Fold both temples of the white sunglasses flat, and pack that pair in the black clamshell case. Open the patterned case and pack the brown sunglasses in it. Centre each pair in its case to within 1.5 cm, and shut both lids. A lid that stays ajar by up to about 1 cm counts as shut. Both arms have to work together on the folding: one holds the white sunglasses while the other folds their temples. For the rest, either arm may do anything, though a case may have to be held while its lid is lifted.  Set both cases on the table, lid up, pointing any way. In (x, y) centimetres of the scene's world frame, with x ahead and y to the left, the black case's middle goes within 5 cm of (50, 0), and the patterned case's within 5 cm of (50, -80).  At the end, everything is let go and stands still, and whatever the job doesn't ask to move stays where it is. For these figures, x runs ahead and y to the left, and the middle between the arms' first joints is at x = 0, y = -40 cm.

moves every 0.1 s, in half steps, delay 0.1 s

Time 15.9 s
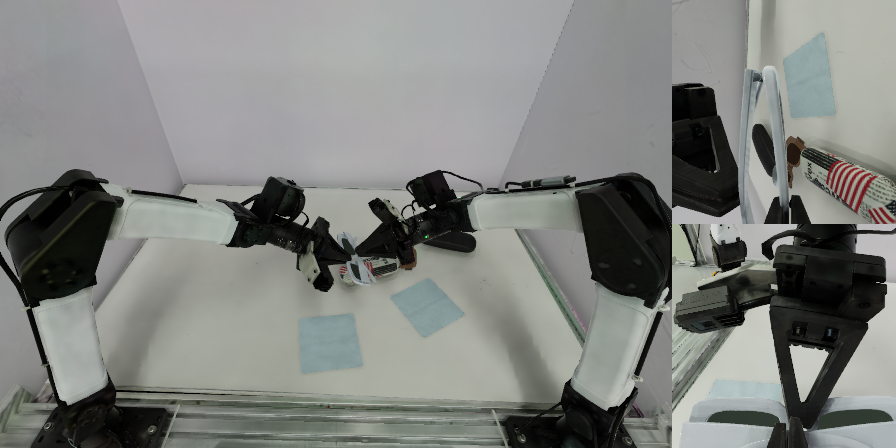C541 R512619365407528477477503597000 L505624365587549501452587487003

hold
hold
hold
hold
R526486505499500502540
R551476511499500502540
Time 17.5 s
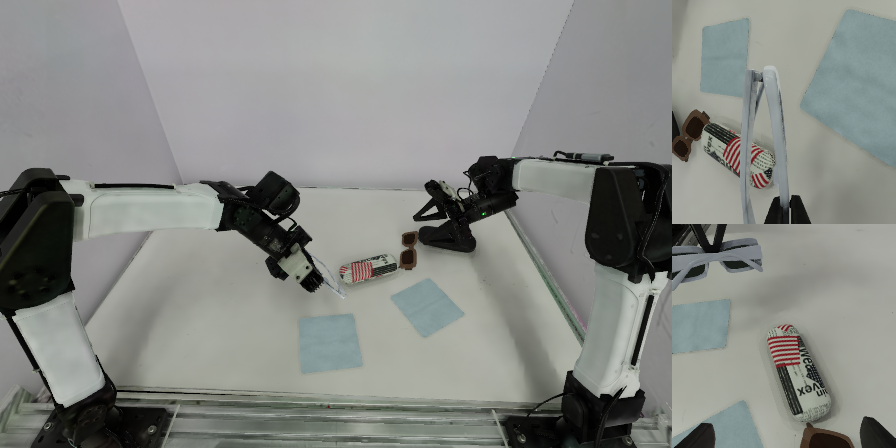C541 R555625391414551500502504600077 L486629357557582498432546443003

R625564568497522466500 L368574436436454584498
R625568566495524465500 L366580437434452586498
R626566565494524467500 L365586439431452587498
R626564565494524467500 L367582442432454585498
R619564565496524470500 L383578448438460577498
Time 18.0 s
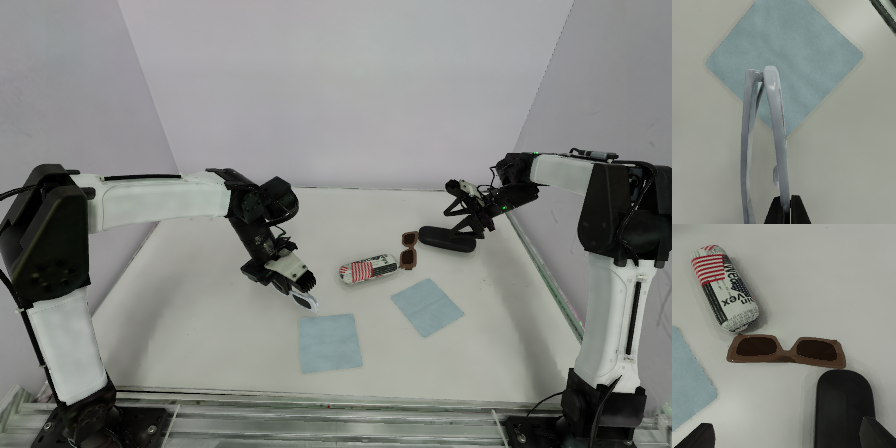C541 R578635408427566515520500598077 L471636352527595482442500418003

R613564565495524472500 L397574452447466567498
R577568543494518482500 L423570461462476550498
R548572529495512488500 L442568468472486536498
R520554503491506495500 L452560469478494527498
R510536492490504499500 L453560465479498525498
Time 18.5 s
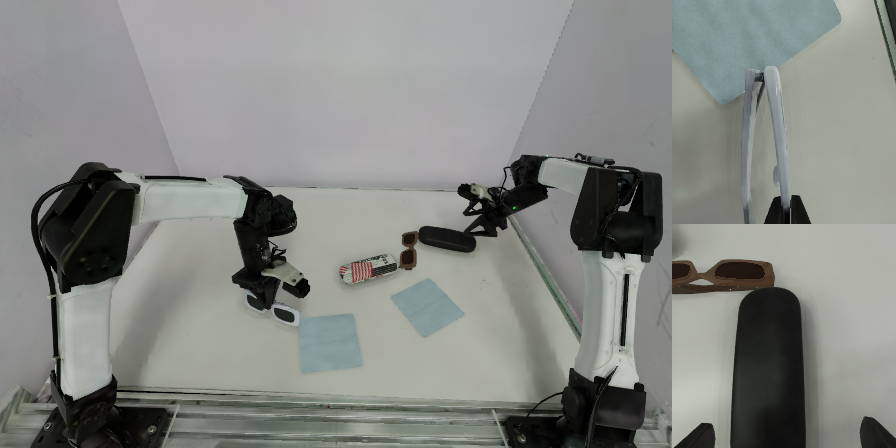C541 R592646419437574523530496595077 L465644350513595470457478412003

R506520487491502502500 L455554465479500523498
R504512486493502502500 L457546468482500522498
R504512486493502502500 L461538469482500522498
R504512486493502502500 L459536468482500520498
R504512485491502502500 L459534468482502522498
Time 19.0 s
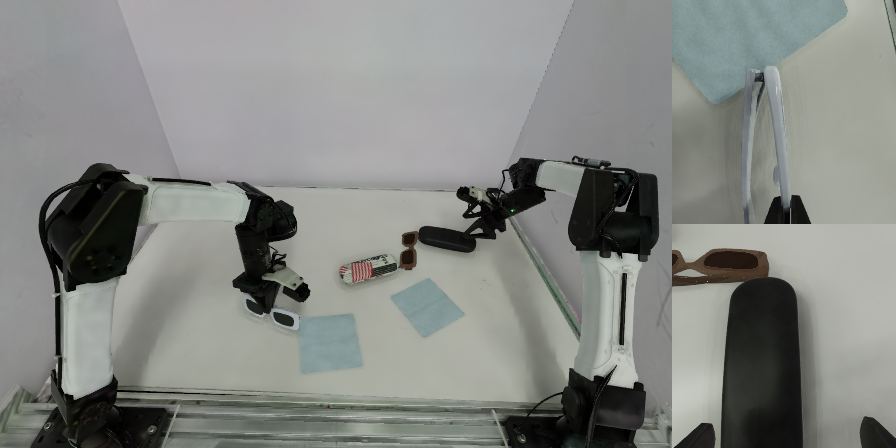C541 R593647419438575523531496595077 L464646350512594469458476412003

R502512484491500502500 L459534468482502520498
R500512485493500502500 L462530471483502518498
R500512485493500502500 L469516475486502515498
R499510487493500502500 L481502485492502508498
R500506492 L490498489497502505498
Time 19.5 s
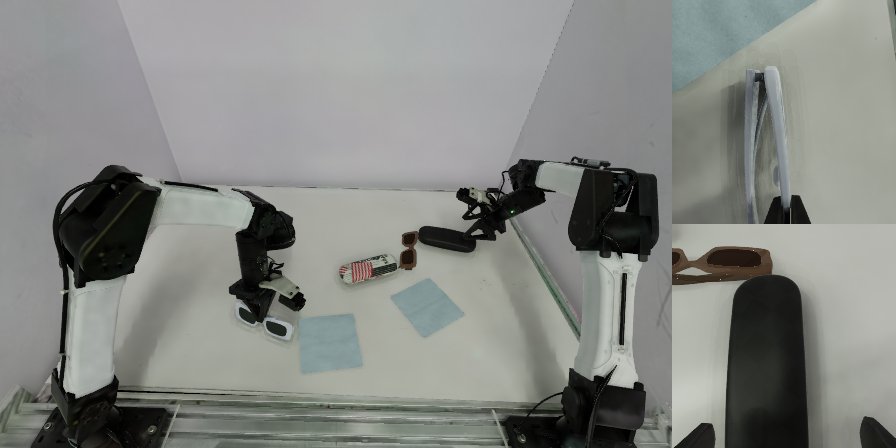C541 R592648418438575522531498595077 L460650347504592462461466414003

R501502496 L495498495
hold
hold
L504498499
L504498501
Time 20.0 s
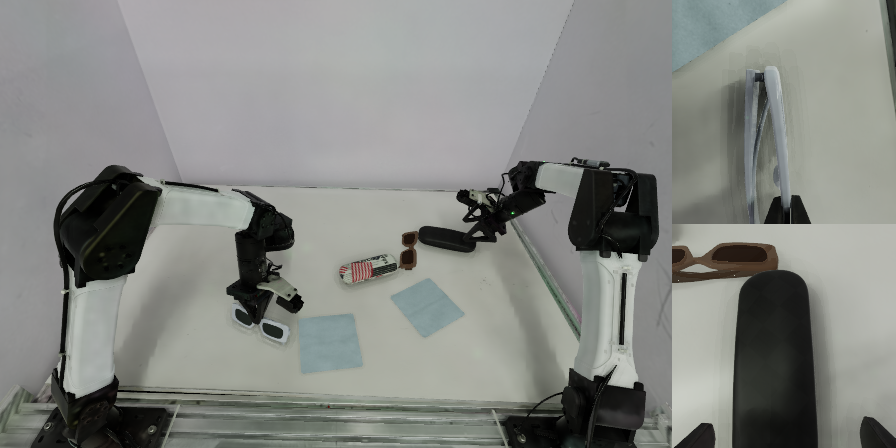C541 R593649417437575520531500595077 L459650346502592461462465415003

R498496501 L504498501
R498496501 L504498501
R498496501 L504498501
R498498501 L504498501
R498498501
hold
R489506503504498499500 L504498501501500498540
R478514505508496500500 L501498502501500498540
R477524502508496500500 L501498502501500498540
R477528502506498500500 L504500501501500498512
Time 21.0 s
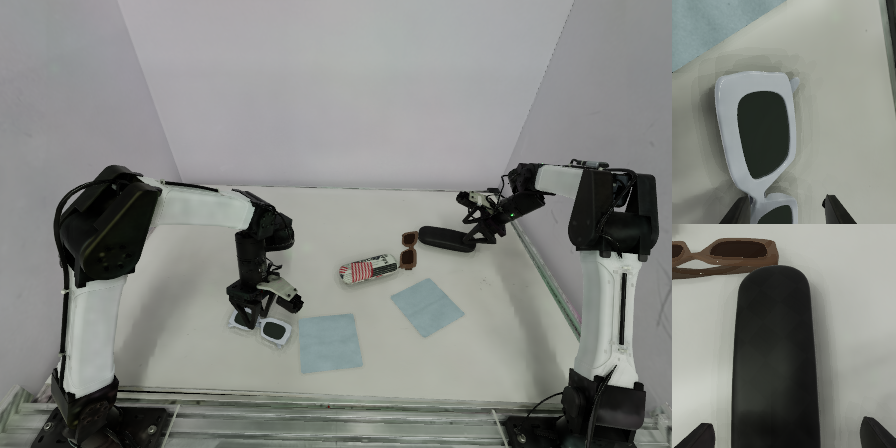C541 R592652416437575520531500595077 L459650346502592461461465415046

R478526506506498500500 L505490503501500498507
R481528509506498500500 L504482507
R485520509 L505470512
R488514505 L508460517
R489510501 L507448519
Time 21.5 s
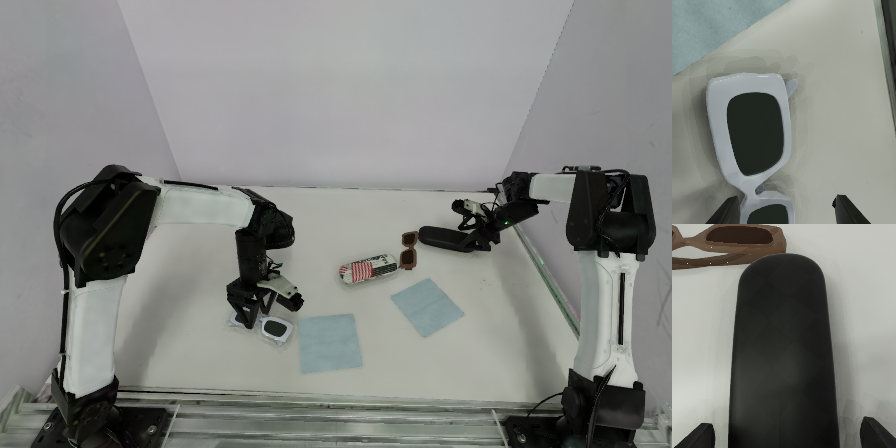C541 R591656416437575521530499595077 L459648347502592462461466415052

R489506501 L507440520
R489504503 L501454513
R491500504 L496474507
R491500504 L490492499495498503500
R491500502 L491498502
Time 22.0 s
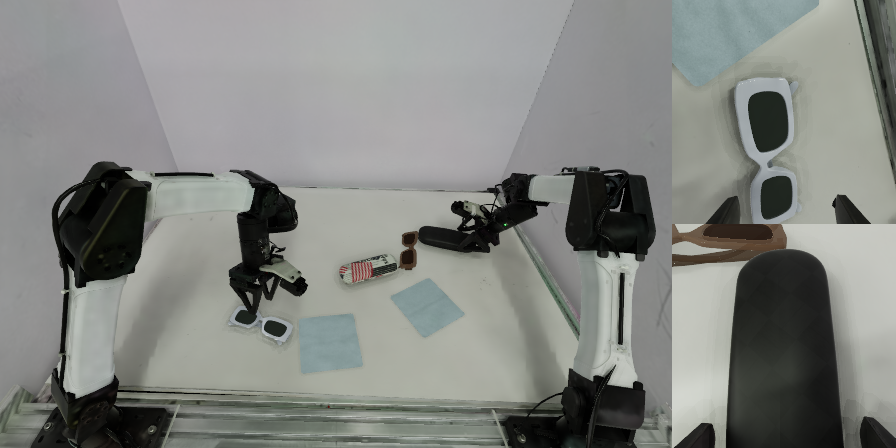C541 R590657416437575521530498595077 L461640349503593462460466415052

R494502500 L495498505
L497500505
L498500506
L501500504
hold
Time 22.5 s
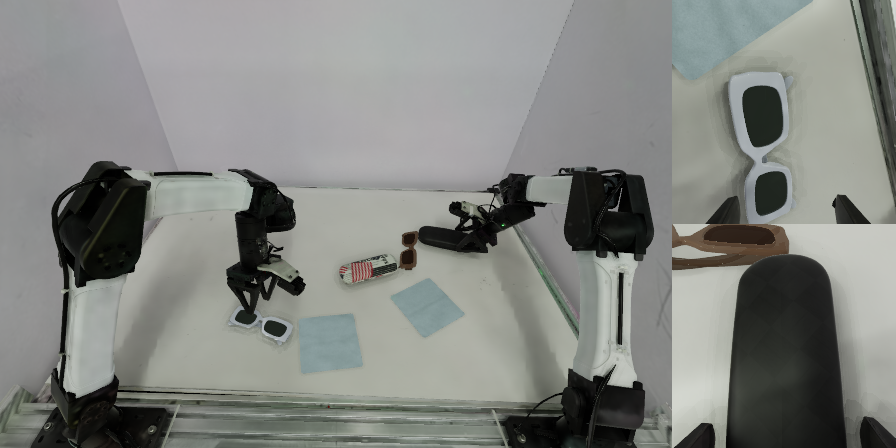C541 R589657416437575521530498595077 L460640350503592462460466415052

hold
hold
hold
R502498501498500499492
R502498501498500499492
R502498501498500499483
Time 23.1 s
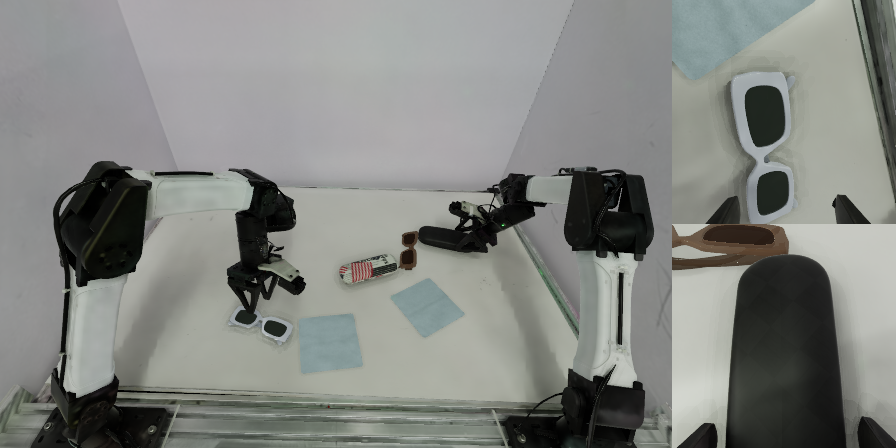C541 R589657416437575521530498595070 L460640350503592462460466415052

R502498501498500499483
R502498501500500500483
R501498502500500500483
R501496502500500500492
R501498502500500500492
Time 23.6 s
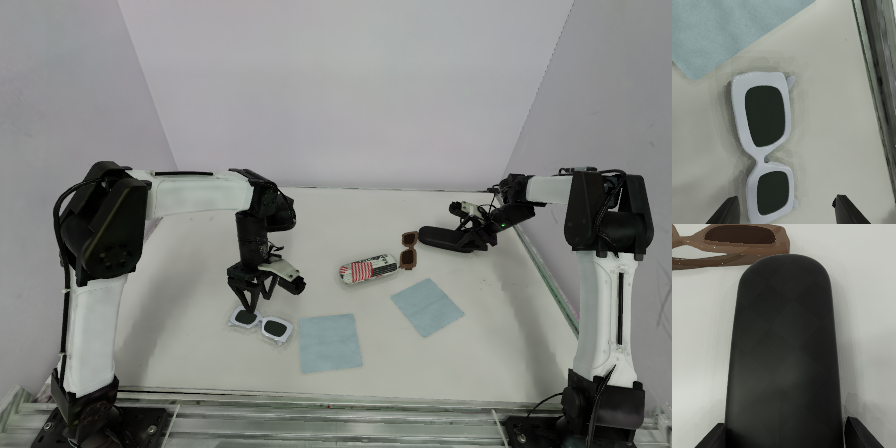C541 R589657416437575521530499595060 L460640350503592462460466415052

R501498502500500500492
R501498504
R501498504
R501498504
R501498504
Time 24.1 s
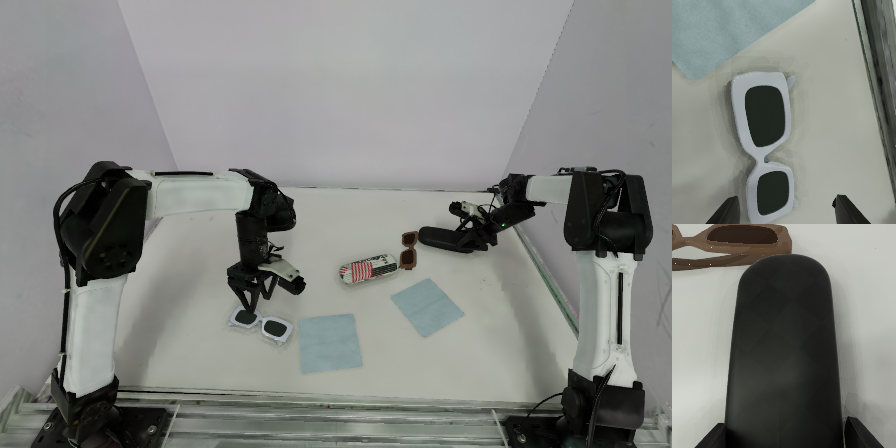C541 R589657416437575520530500595060 L460640350503592461460466415052

R501498504
R501498504
R501498504
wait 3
R501480498 L528492503490496475522
R500460494498500499490 L558484509483494448522
R493440494500502500490 L573478515477492432514
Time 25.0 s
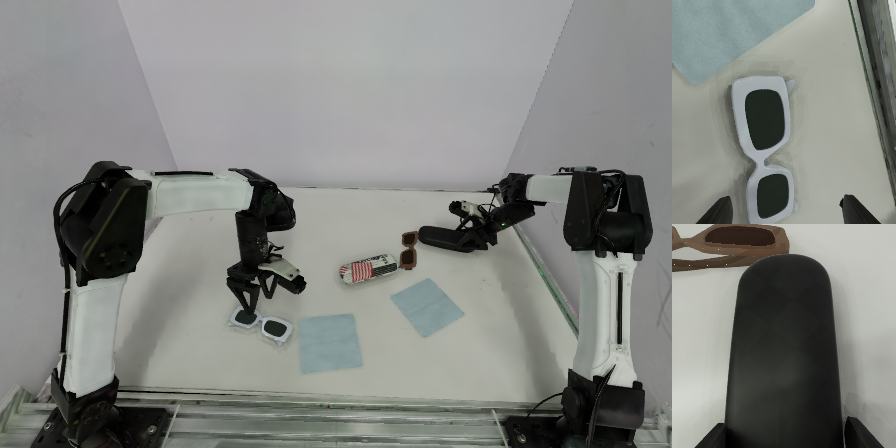C541 R589656416437575520530500595060 L462639350510590458460465416074

R486424492504504499490 L577478523479492424500
R461418469509510498490 L579476523481494423500
R435408448513512497490 L580474526481494423500
R410416418511514497490 L580470526484494421500
R398428415513516497490 L580468527484494421500
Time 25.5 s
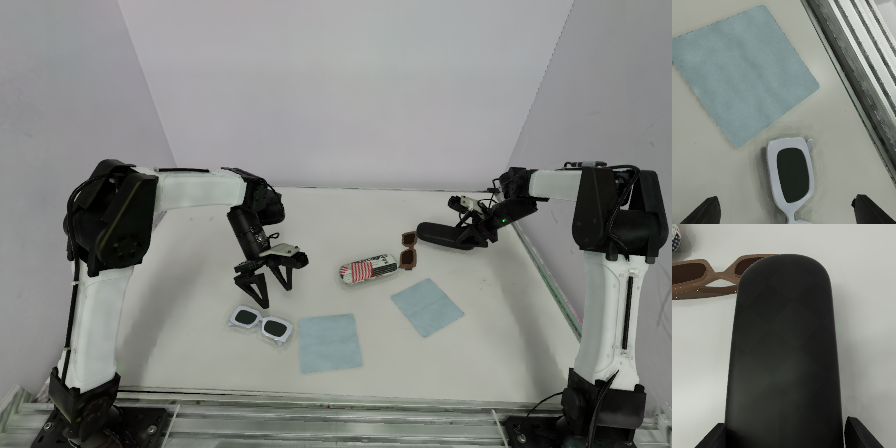C541 R582647408438575522533500594060 L472637354546571447452469418074

R401450414511520499490 L576466526482492421500
R408470411507522498490 L573462528482490421500
R411476414507526498490 L569468529483490423500
R413478417509526498490 L565470530486490428500
R413478417509528498490 L545480524493494448500
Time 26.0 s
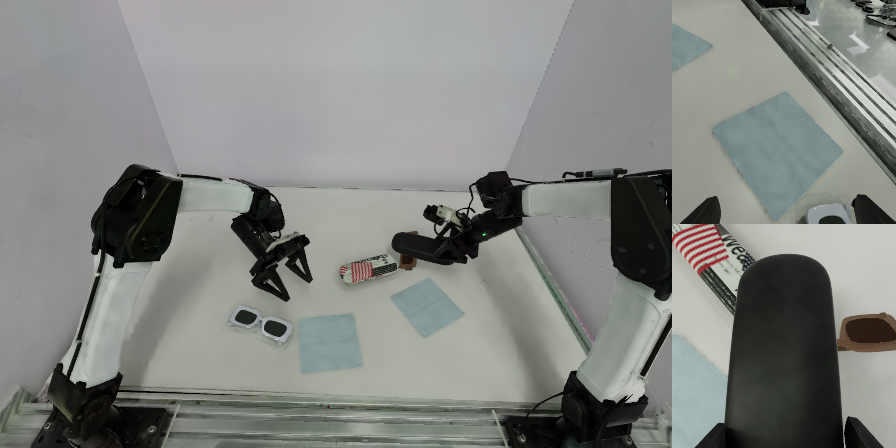C541 R560642386440576525538500592060 L482635358571540442446477419074

R414480417511530499490 L527486515502498469500
R416484420510530501490 L514486508505500483500
R418488420510532501490 L507484504505500489500
R417492422512534501490 L507486504503498490500
R417492424512534503490 L506488502500498494500
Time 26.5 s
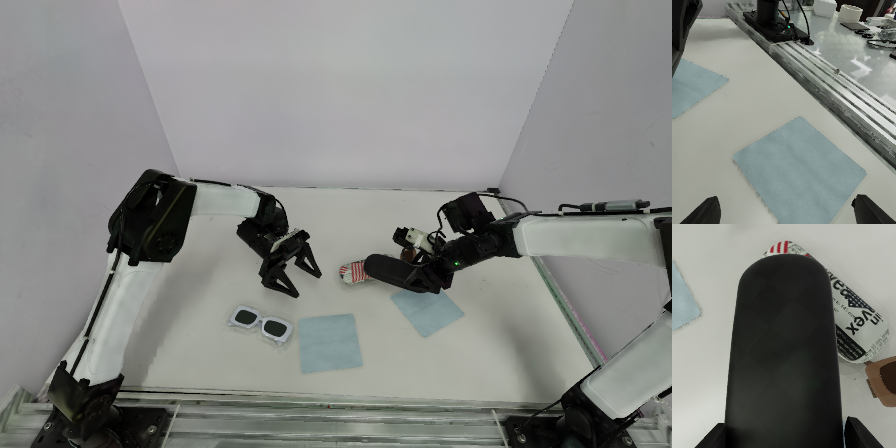C541 R540641365444578529544499590060 L484635360575532442444484418074

R416496426513534506490 L504490499500498494500
R417496430513536506490 L504490499
R418506428512534507490 L524504496505498491500
R417516424510530509490 L543518493511498490500
R448520455509524506490 L551528472505498495500
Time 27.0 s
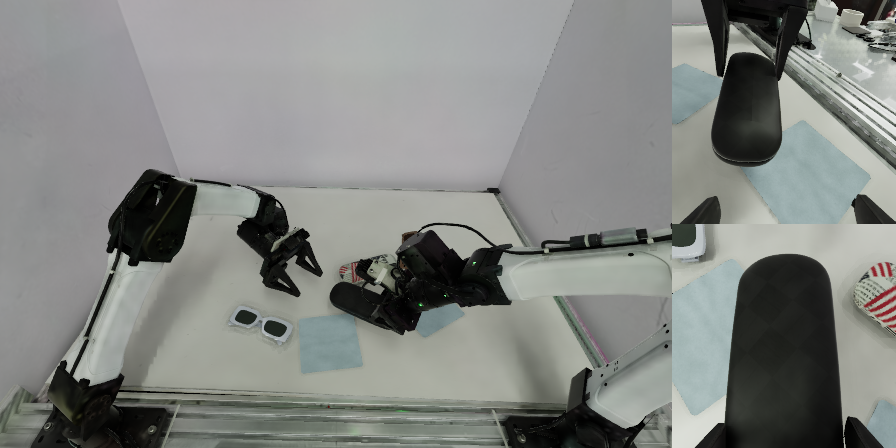C541 R520642343445577533549497587060 L485637361577530444446485417074

R481520485505520503490 L552522454500502500500
R504504516507518504490 L541500463
R509494527511516505490 L528480487
R508494525511514505490 L515472504505496495500
R506494524511512505490 L506474508505496495500
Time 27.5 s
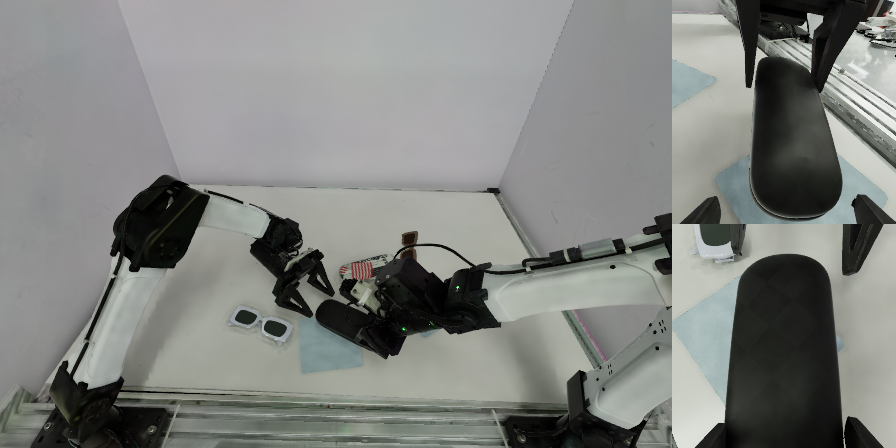C541 R516645337447579532551499586060 L492643354575530442444483419074

R506494522511510505490 L503474503505498497500
R506494522511510505490 L501476502
R507496520511510505490 L502478501
R505496514508506502490 L500486500
R502492509505504503490
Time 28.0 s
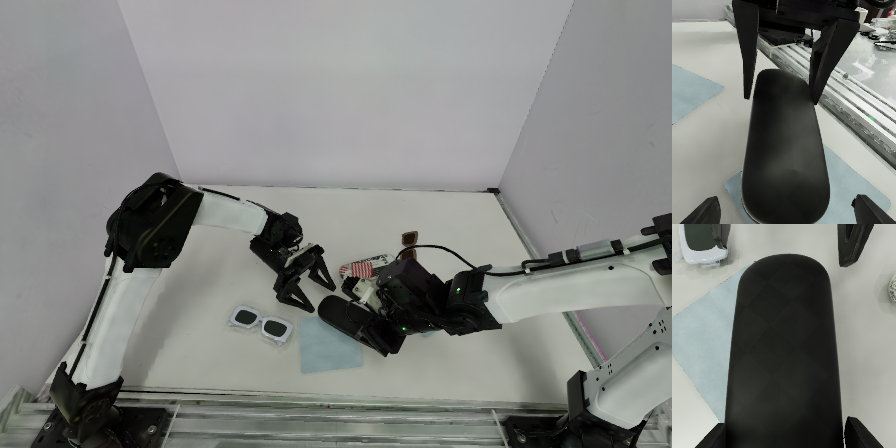C541 R517646340448577538555496584060 L492639354576530443445486418074

R499490504 L499504498
R498492501 L499506498
R501494498 L498506499
R501496498 L500504500
R501498496 L500504500
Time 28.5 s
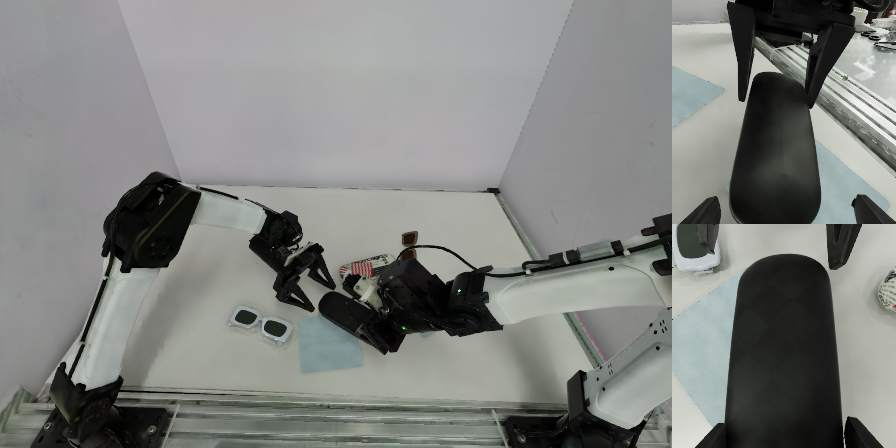C541 R517645341447575539556496583060 L492639354577530443445486418074

L500504500
L500504500
L500504500
L500504500
L500504500
L512512503503498495500
L520520503509498490500
L528524505512498487500
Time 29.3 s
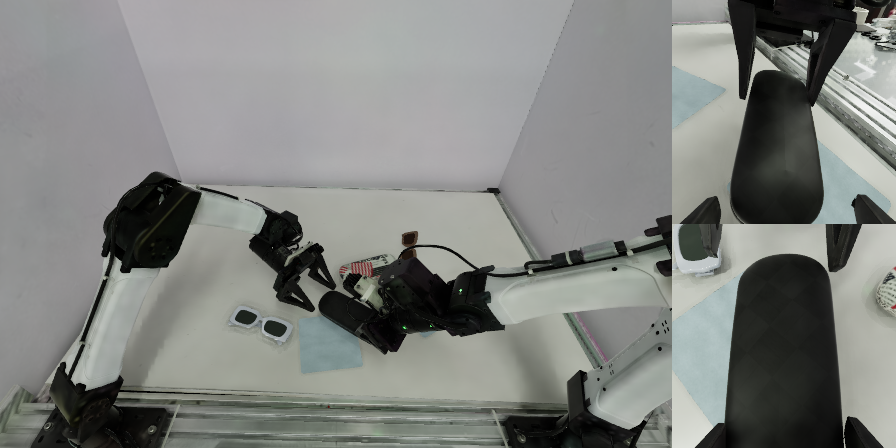C541 R517645340447575540556496583060 L493640355577530444445487417074

L528518505512498487500
L524512502509500490500
L518512494503500495500
L511512489
L508516486496500499500
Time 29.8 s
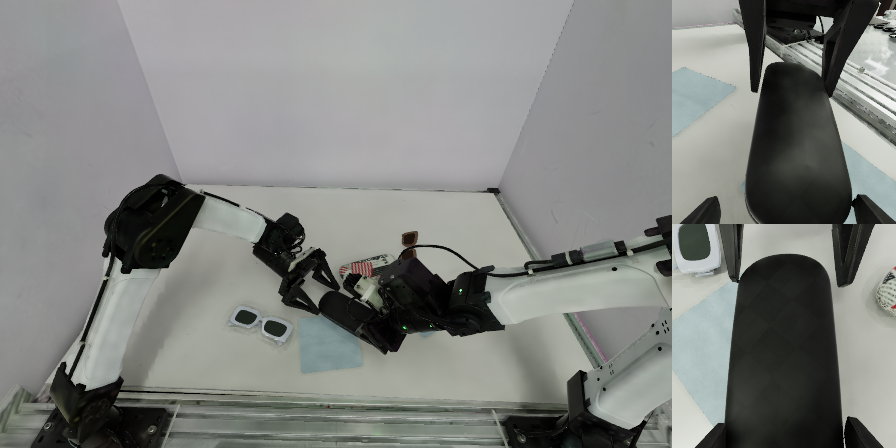C541 R517645340447575540556496583060 L495644355579529447446492416074

L507516483496502501500
L507510488
L507508489
L506508491
L506508491
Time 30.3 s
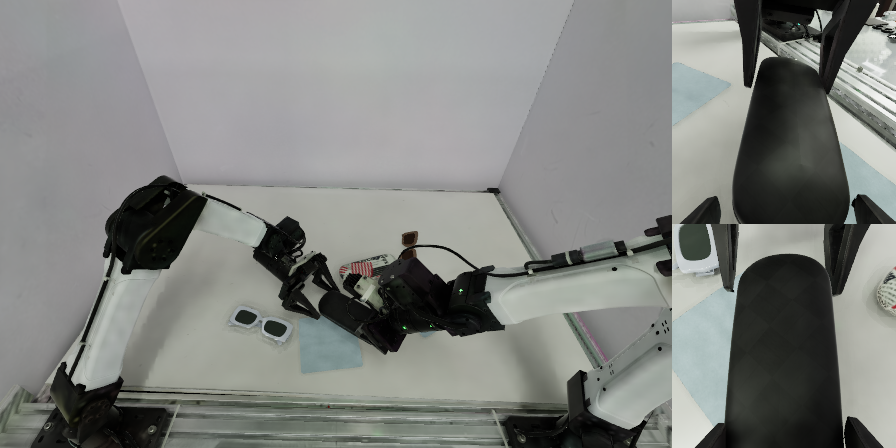C541 R517645340447575539556496583060 L495645354579529446446490416074

L504508493
L502508494
L499508498
L499508498
L498506499
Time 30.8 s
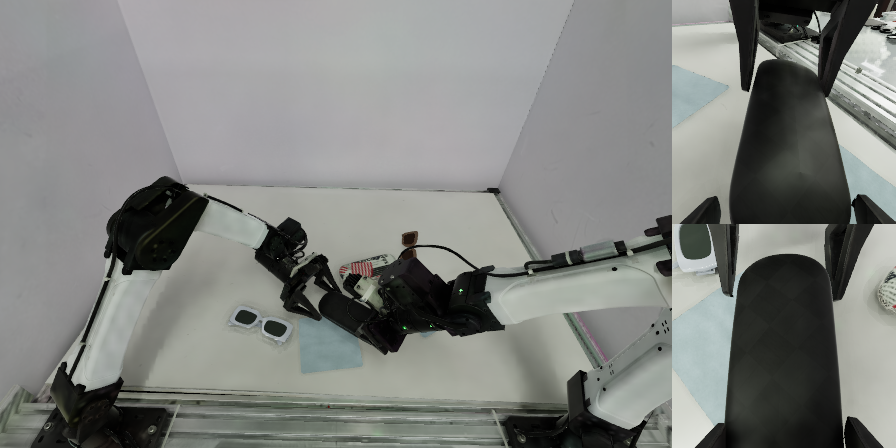C541 R517645340447575539556496583060 L496645353579529445445490417074

hold
hold
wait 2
L501498502500500500495
L501498502501500498495
L502498501501500498493
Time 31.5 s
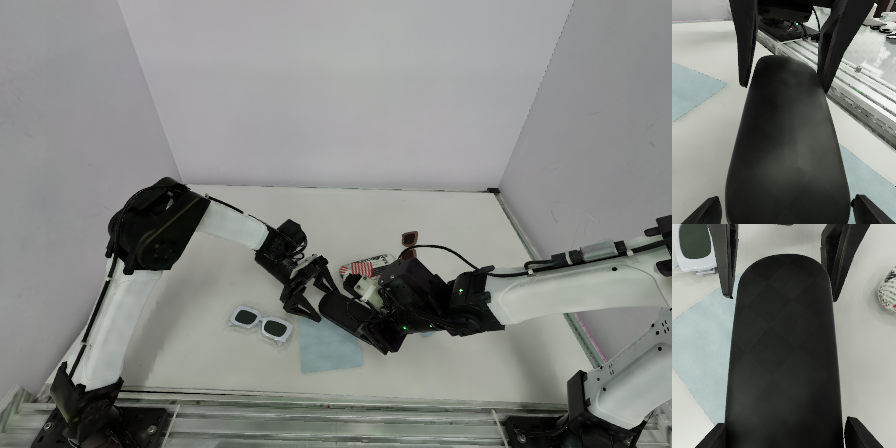C541 R517645340447575539556496583060 L496646353578529445446490417070

L501498502501500498493
L502498501500500500493
L500498500500500500493
L500498500500500500493
L499498502500500500493
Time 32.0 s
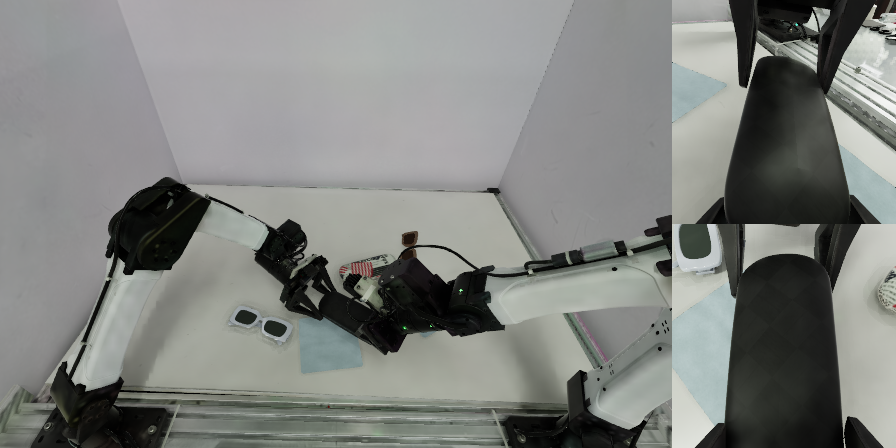C541 R517645340447575539556496583060 L496646353579528445445490417058

L501498502500500500493
L502498501502500501493
L502498501502500499495
L501498502502500499506
hold
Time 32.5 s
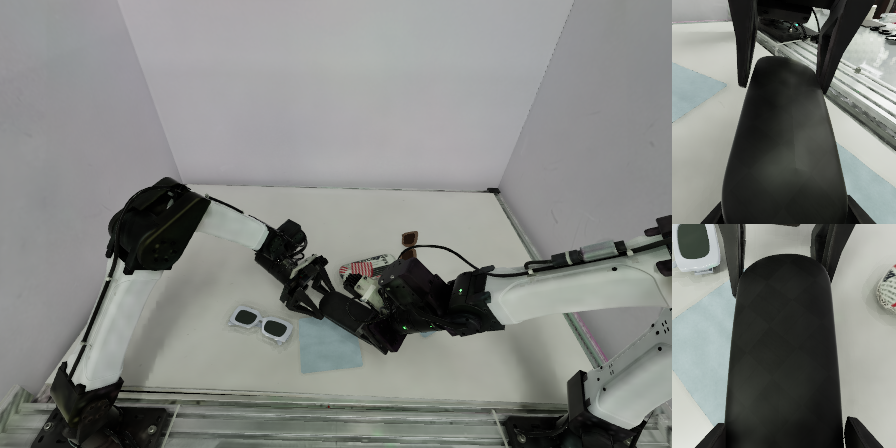C541 R517645340448575539556496583060 L496646353579528445445489417057

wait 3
R495496495490496508490
R491494487477494515490
R490490485465492524490
R488484482454492531490
R488480484449494536490 L503498503507502496500
R488478484446494539490 L503498503508502494500
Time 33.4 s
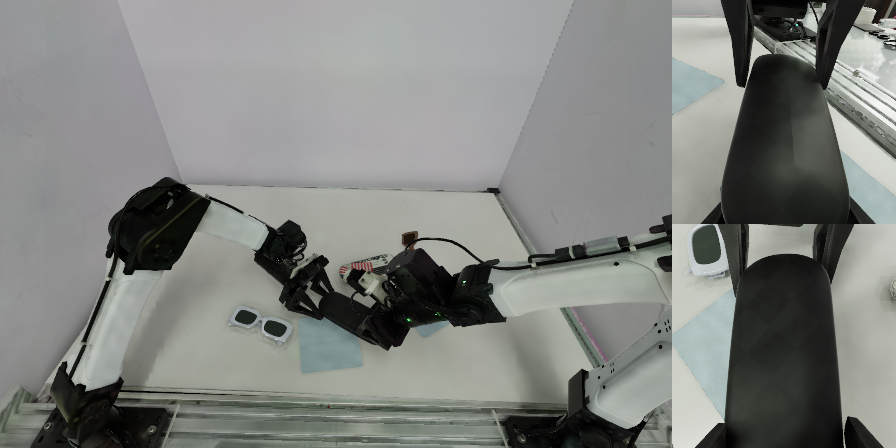C541 R517644340440575527554514583060 L495646353578528445446486417056

R490478485446494539490 L501498502507500496500
R489476487448494540490 L501498504505500495500
R489474487447494542490 L501498502505500497500
R487474486446494541490
R487476488447492542490 L497500495
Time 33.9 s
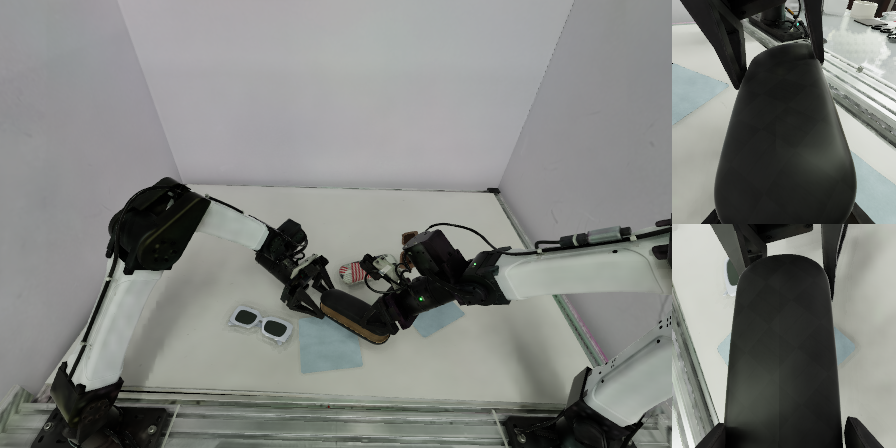C541 R519641341426566508550547573060 L496646353579528445445492417056

R484476491447490542490 L497500495
R485476494449490542490 L497500495495500503500
R486474496449490544490 L497498497
R488470499451490545490
R487468501453492545490
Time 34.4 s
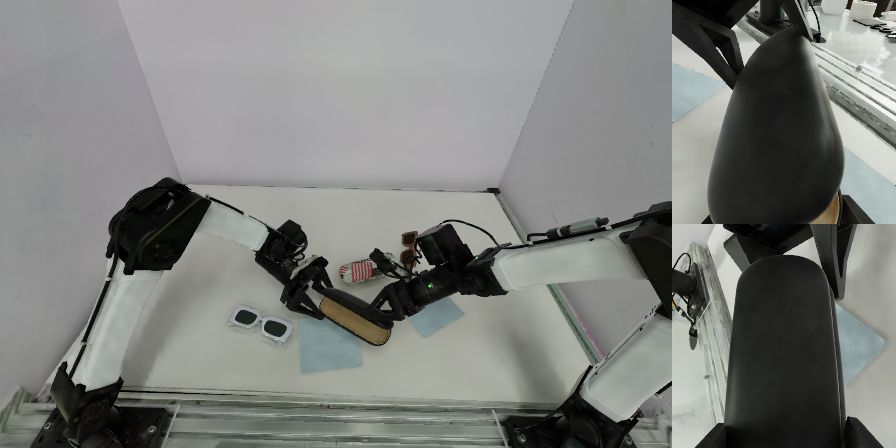C541 R519639342414550492538574555060 L496646353578529445445489417056

R489466503455490546490
R490464506457490546490 L501496502
R494478507454494540490 L503496503
R500494506450498532490 L503496503
R498494501463496521490 L505496503
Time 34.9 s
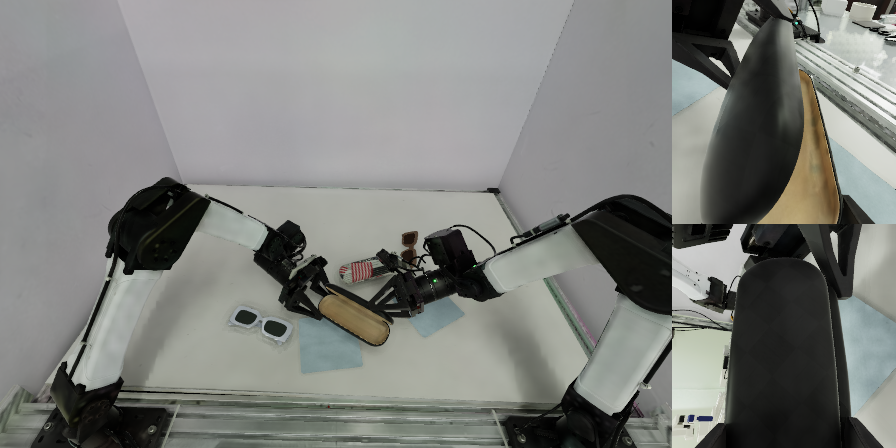C541 R520638344405527482520593532060 L495646353578529445446487417056

R498494501476496514490 L505496503
R494494498486498507490 L505496503
R495496497491498504490 L505496503
R495496497493496502490 L505496503
R495498497495496503490 L505496503
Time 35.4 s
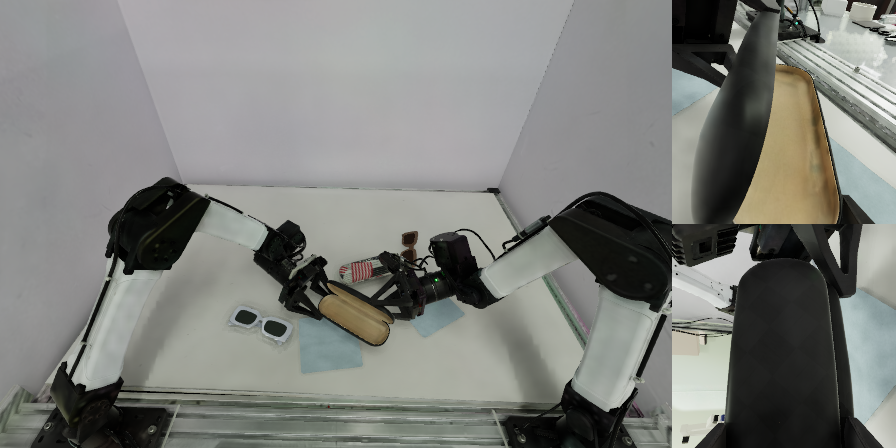C541 R520638345404521481516596523060 L495646353578529445446487417056

R495498497 L505496503
R495498497 L505496503
R495498497 L505496503
R495498495 L506496502
R495498495 L505496503
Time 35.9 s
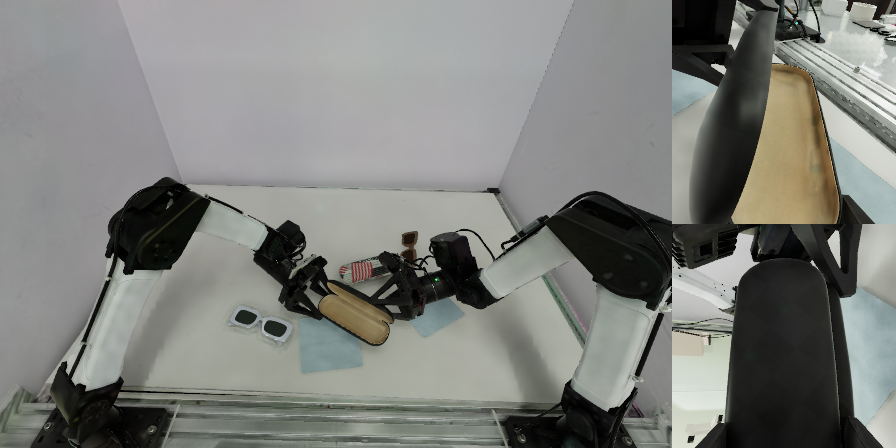C541 R520637345404519480515597521060 L495646353578529445446487417056

R495498495 L505496503
R495500495 L505496503
R495498495500496500526 L505496503502500499490
R495498495500496500526 L505496503
R495500495500496500520 L503496503
L495502497
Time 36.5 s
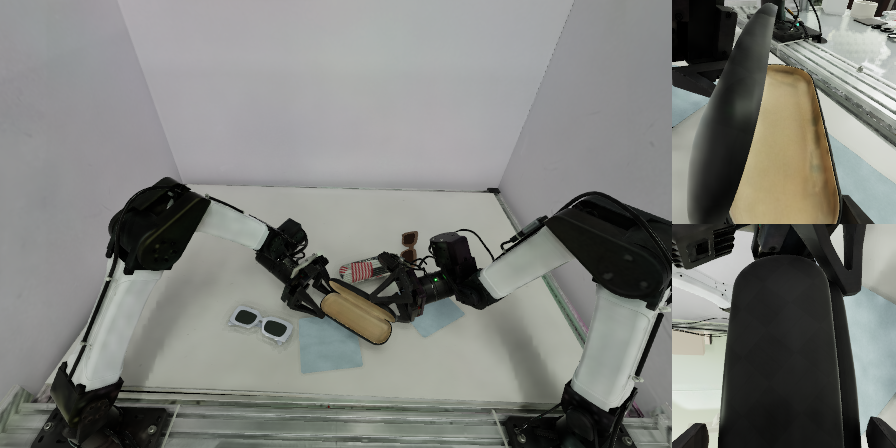C541 R520637344404519480515597521085 L497646353579528445445492417055

L493504496495498505490
L493504496495498505490
L493504496495498505490
L493504494495498505490
R520498495502498499500 L494504492495500505490
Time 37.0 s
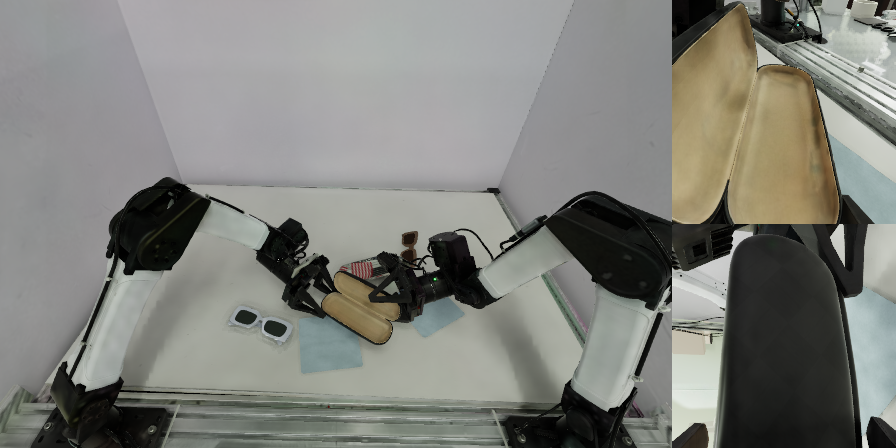C541 R519637345404519479515597520085 L497646353579528445445492417055

R541494492503498497500 L494504492
R561488489506500493500 L495502495
R576482487508502492500 L497502497
R587474478518502488500 L496502499
R595476461524500481500 L497502497
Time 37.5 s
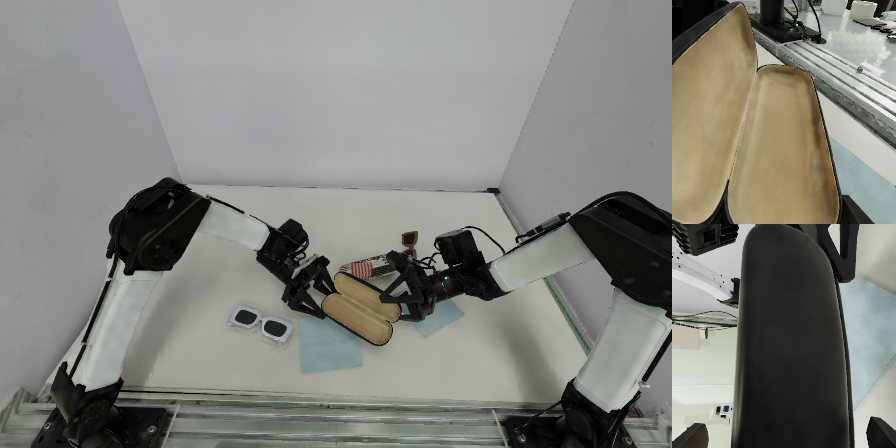C541 R527635344405523480517595526085 L497646353578528445445491417055

R565478459531500469500 L483504518497494505490
R533480468540500459500 L471504540494488507490
R470490496553502448500 L461504560494484507490
R426502520561506442500 L459506576496480507490
R398518533565506441500 L464506581500482506490
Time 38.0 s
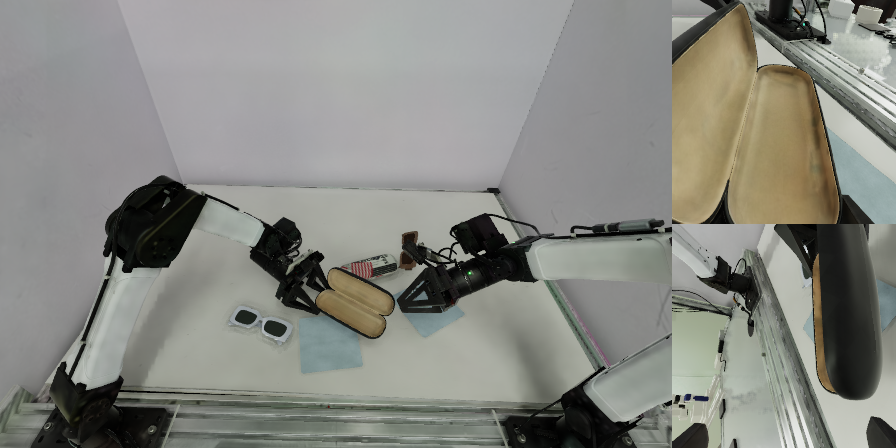C541 R528627337412543483530581551085 L491645359581529449452485414055

R393526546567510443500 L469512579500482506490
R395540553564514445500 L479520554500488506490
R398546556564514445500 L488526530501494504490
R398548556568510448500 L496526514
R396546557572508449500 L502524509
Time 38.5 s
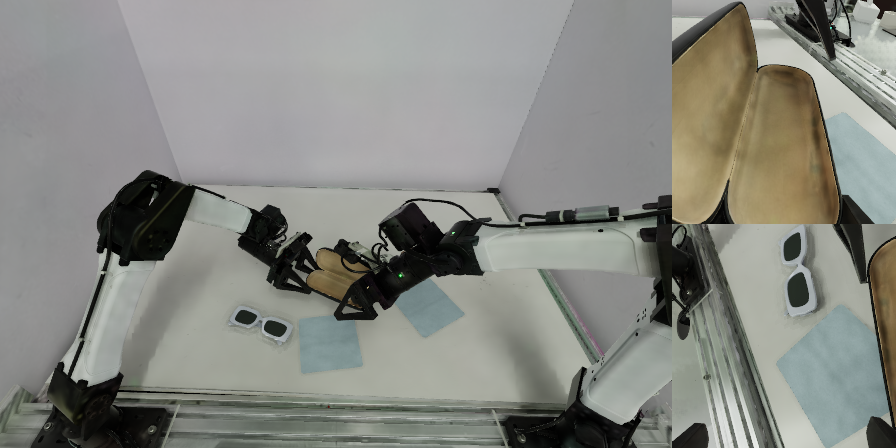C541 R501631339428570498542546578085 L487644368585529456459486410055

R396550557573506453500 L502524509
R396554555573504453500 L504524509
R401562552566504462500 L502520507
R406568551561502467500 L501512504
R440576548545504477500 L501502504
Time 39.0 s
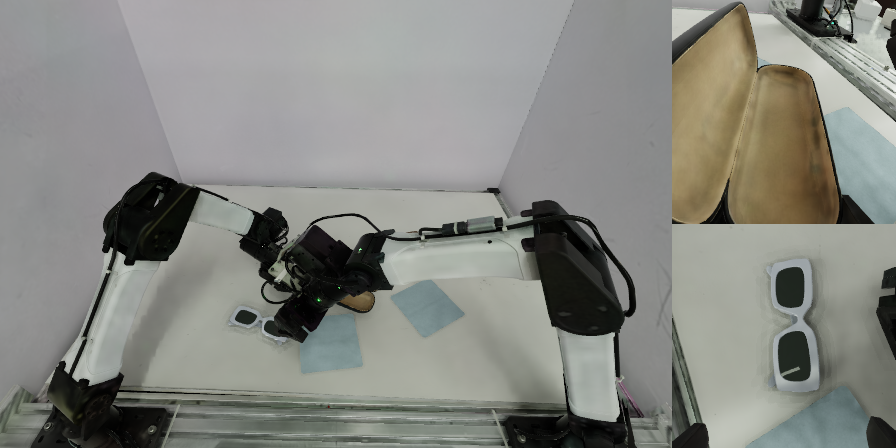C541 R474643341444580519540506591085 L487647368584531456459484410055

R465578545531506484500 L501498504
R495548542522510489500
R497512543517510498500
R493482542517510505500
R494470540517510507500
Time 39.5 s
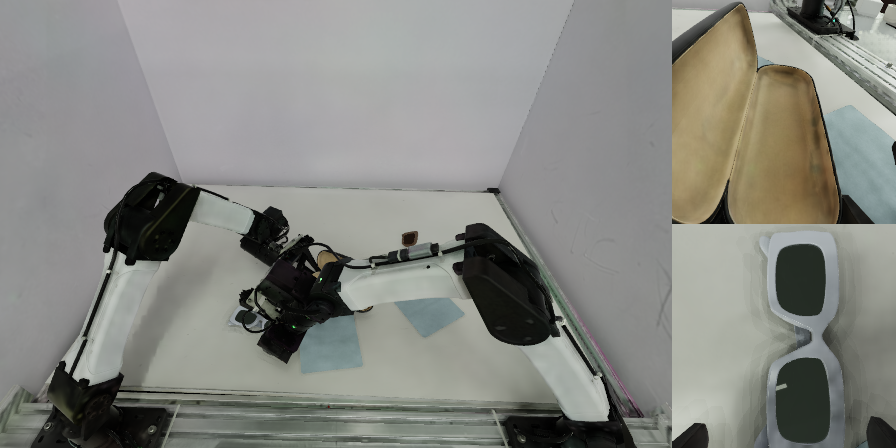C541 R471656342452584524537495593085 L488646369584531456459486410055

R496474538515510506500
R497476536515510506500
R498478532511510505500
R498480524509508505500
R500484516505506503500
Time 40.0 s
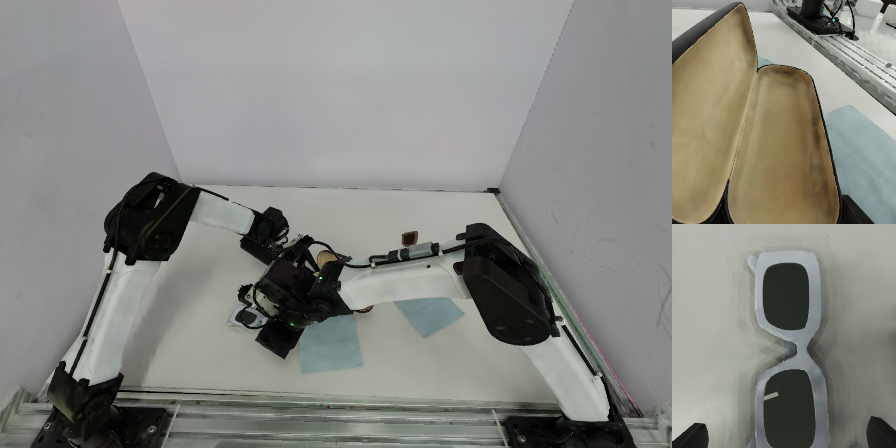C541 R470654344451582529540491591085 L488646369584531456459485410055

R502490509
R503492505
R503494503
R502494501
R502494499
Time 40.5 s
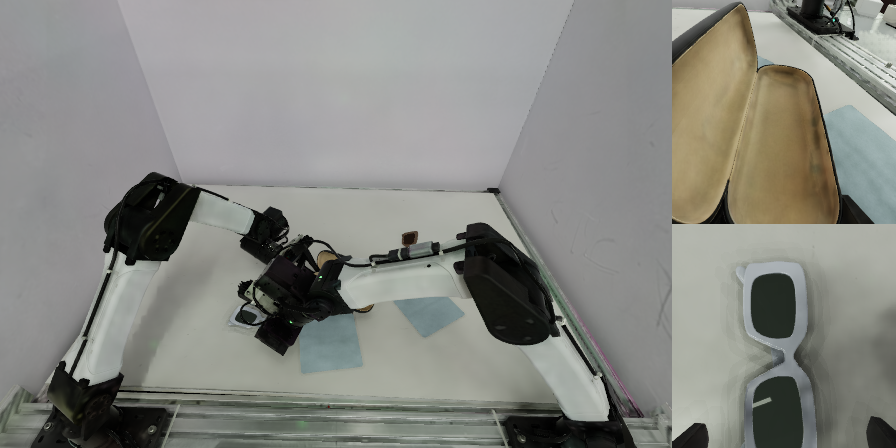C541 R470654346451581532541490591085 L488646369584531456459485410055

R501494496
R501496496
R501496496
R501496496
R501496496
R501498496
hold
R503504497
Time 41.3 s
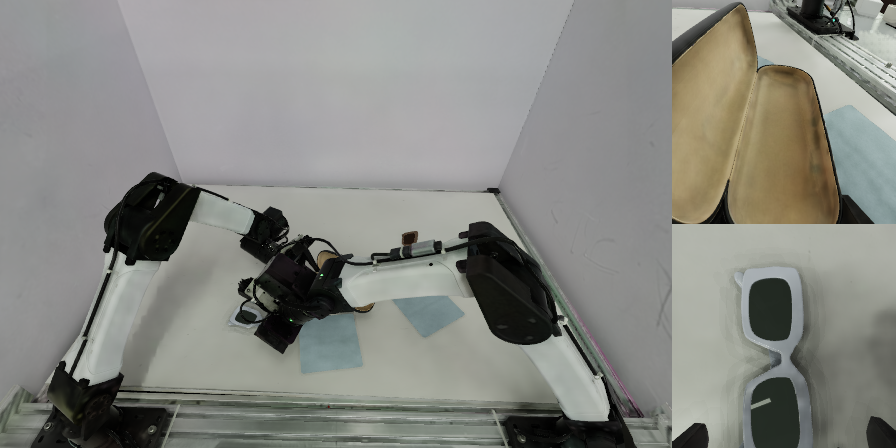C541 R470652346450581532542490590085 L488646369584531456459485410055

R503506497
R503506497
R490510497498494499492
R480512499496490501492
R480512499496490501484
R476520504498492501484
R481536507501492498489
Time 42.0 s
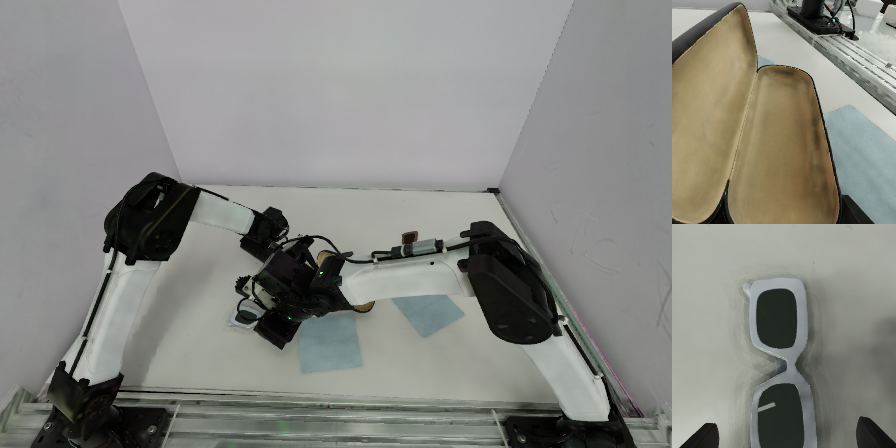C541 R467650346447579530541493591065 L488646369584531456459485410055

R487546509501494496500
R490554508502494494500
R492554508502494494500
R492554508500496494500
R492554508500496494500
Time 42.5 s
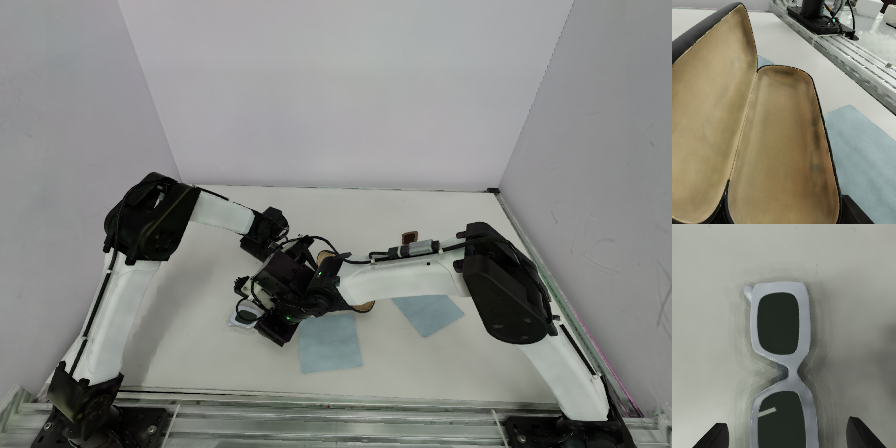C541 R467652346447580529540493591062 L488646369584531456459485410055

R494554507500496494500
R494548507501496496500
R492540506
R492538506
R495540505502496494500
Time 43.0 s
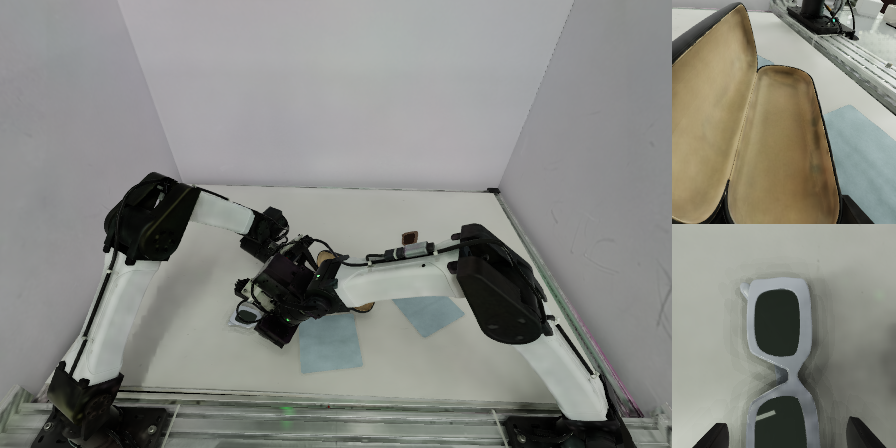C541 R467654347447580530540493591062 L488646369584531456459485410055

R497542503500496494500
R497542503500496494500
R499538504500496494500
R497520503
R493500502
